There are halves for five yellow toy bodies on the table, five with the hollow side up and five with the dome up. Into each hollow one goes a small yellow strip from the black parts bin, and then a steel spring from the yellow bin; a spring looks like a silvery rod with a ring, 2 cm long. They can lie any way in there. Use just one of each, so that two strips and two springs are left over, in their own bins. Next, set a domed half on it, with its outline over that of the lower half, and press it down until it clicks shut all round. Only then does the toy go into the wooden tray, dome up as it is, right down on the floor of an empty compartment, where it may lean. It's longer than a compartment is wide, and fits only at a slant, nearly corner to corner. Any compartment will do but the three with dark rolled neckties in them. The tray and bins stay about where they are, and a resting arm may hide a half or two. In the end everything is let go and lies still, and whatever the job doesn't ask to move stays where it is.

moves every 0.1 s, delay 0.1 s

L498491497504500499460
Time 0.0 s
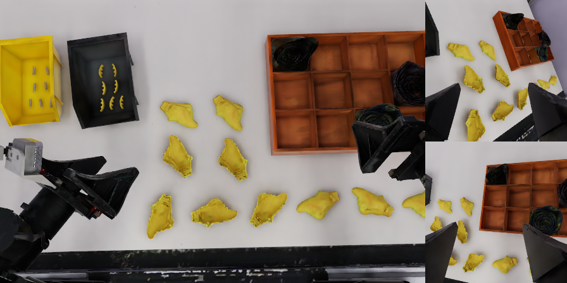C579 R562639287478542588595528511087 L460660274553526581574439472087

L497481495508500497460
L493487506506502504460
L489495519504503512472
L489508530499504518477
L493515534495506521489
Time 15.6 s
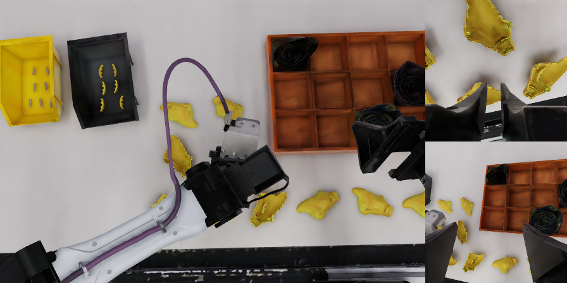C579 R562639287478542588595528511087 L506698268512594531598494480017

L467477529506497493500
L466478529506497493500
L466479529506496494500
L465480527506497494500
L465480527506497495500
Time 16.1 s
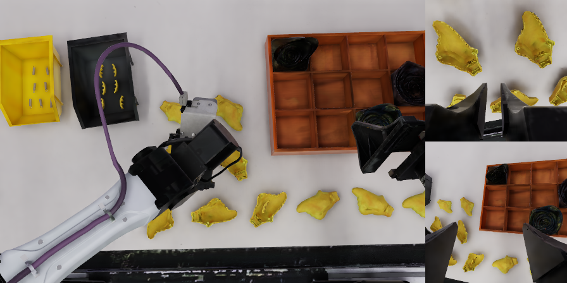C579 R562639287478542588595528511087 L491695277512593535599491488017

L465480527507497495500
L465480527507497495500
L464481527507497496500
L464481527507497496500
L464482527508497497500
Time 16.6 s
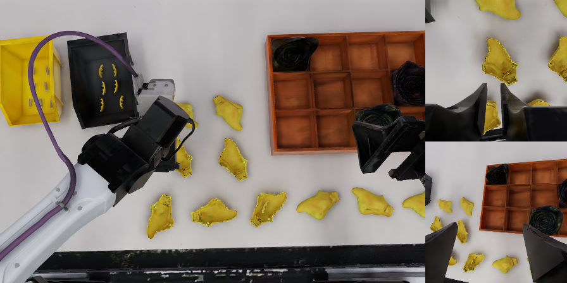C579 R562639287478542588595528511087 L477693284511591539599490495017

L463482526508498497500
L463482526508498498500
L463481526508498498500
L463481526508498499500
L462482525507498499500
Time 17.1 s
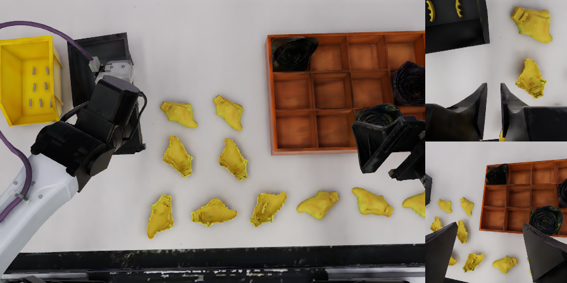C579 R562639287478542588595528511087 L459690293507589544599491503017

L461482525507497499500
L461481525507497500500
L462480526508497500500
L463478527508498500500
L463476530508498500500
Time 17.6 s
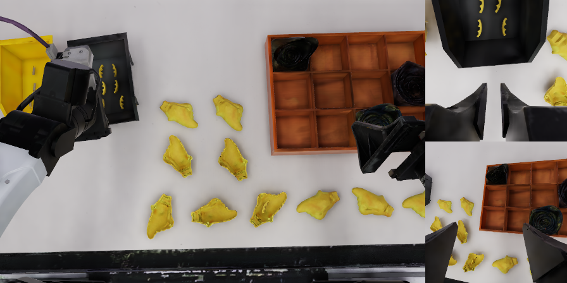C579 R562639287478542588595528511087 L444690299502589545599493511017

L463474532508498500500
L463474534508498500500
L462479531506498501500
L461482529505498501500
L460482528504497502500
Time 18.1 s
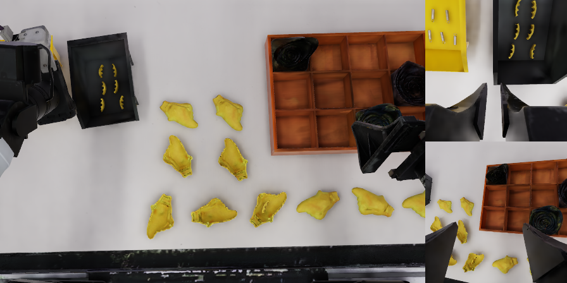C579 R562639287478542588595528511087 L429686307497587549598494518017

L460482528504497502500
L460486527502497502500
L460491525501497501500
L463502522497498501500
L465510519495498500500
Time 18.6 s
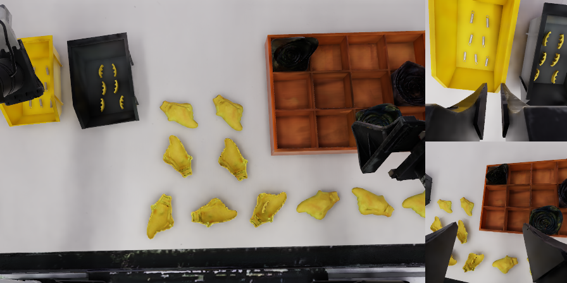C579 R562639287478542588595528511087 L413685316491587549597496525017

L475520514492500499500
L483527509491501499500
L491528503491502498500
L496523501492502498500
L497516502494501498500
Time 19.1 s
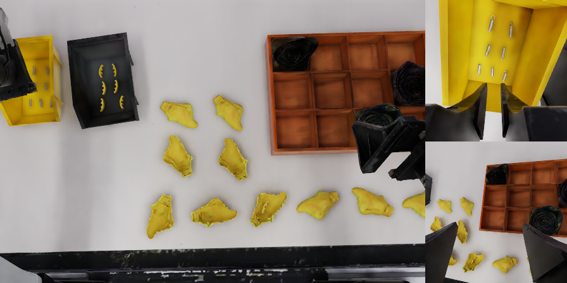C579 R562639287478542588595528511087 L403699319490593535596499529017

L496504504
L496501505499501499500
L496499504500501499500
L496501504499501499500
L496502504
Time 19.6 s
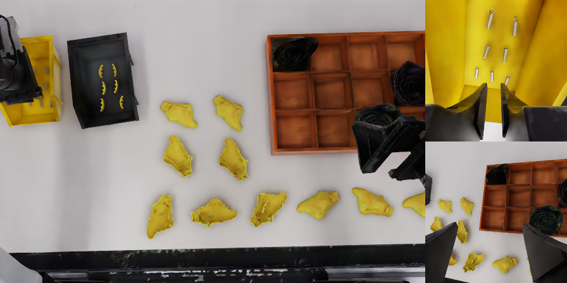C579 R562639287478542588595528511087 L404706317491595529596500528017

L496501504499500499500
L496500504
L496499505500500499500
L496499504500500499500
L496498505
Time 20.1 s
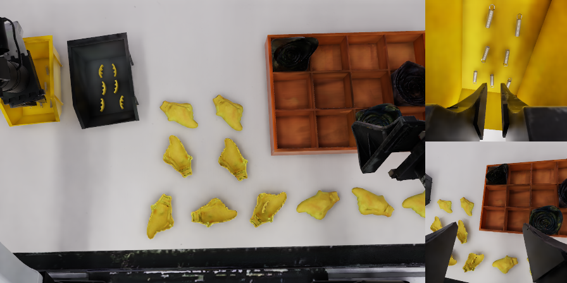C579 R562639287478542588595528511087 L404710317492596525596501528017

L496495506
L496492506
L496491507
L496491507
L496491506
